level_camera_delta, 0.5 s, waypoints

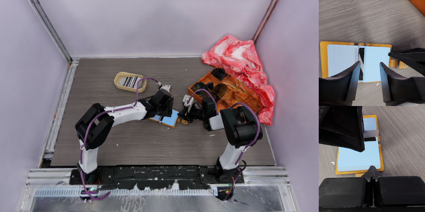R 93 945 478, -84 37 40, 42 -1 91, 0. L 25 922 486, 37 75 55, 92 -23 -32, 43. Camera 966, -1 87 49, 100 2 0

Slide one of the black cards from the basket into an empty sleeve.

R501507498497502499500 L496511500499500501501
